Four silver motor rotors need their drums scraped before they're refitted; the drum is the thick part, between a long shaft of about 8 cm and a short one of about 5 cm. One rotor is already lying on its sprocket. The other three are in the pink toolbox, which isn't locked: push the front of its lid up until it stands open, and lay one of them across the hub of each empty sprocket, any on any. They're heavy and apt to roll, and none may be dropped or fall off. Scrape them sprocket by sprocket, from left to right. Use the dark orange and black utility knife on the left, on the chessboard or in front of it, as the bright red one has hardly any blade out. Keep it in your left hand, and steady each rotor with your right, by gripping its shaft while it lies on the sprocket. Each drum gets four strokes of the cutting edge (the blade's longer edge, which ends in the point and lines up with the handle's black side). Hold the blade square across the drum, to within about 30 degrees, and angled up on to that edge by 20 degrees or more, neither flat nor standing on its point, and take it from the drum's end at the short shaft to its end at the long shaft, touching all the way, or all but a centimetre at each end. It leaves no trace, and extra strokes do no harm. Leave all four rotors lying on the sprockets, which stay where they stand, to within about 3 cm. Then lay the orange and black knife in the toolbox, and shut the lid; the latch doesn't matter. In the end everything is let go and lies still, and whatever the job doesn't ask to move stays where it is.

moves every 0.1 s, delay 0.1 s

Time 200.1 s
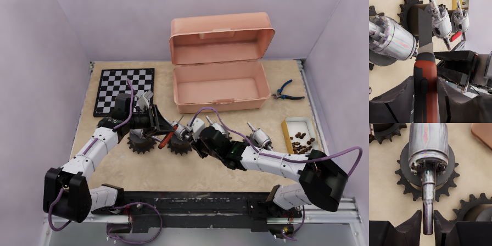C562 R503724346444564553567497574016 L483703354582549530553416491031

L490505503497501497490
L496501500498502498490
L498500498
L498499499
L498498499
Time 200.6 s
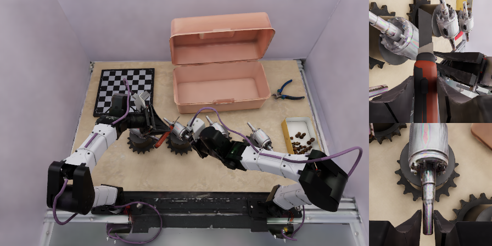C562 R503724346444564553567497574016 L480706355582549528553415493031

L498498499
L497498499
L498498500
L498498500
L500497500
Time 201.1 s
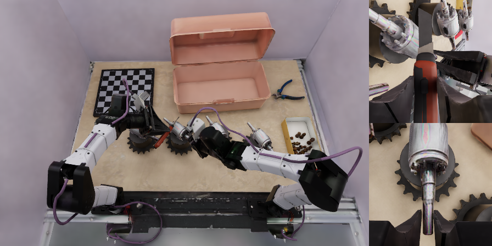C562 R503724346444564553567497574016 L479706355583549527552415494031

L500497501
L500497502
L500497502
L500498502
hold
